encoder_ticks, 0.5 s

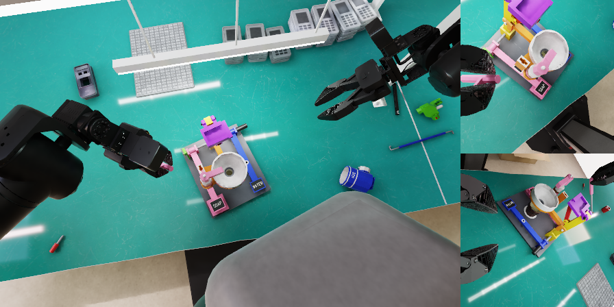R joints -59 -71 61 -98 -49 37 70, 414 -245 222, -8 73 -68, 89 -25 -37, 46. L joints -70 70 -73 -124 11 15 -80, 342 175 226, -17 -32 -93, -79 61 -6, 12. Camera 168 51 861, 27 -6 -96, -21 -98 0
1378,1237,2741,933,1490,2473,2841,46,1251,2842,1213,635,2168,2216,1133,12

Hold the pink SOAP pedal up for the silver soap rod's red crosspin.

1378,1237,2741,933,1490,2473,2841,46,1261,2807,1367,669,2388,2225,1068,0
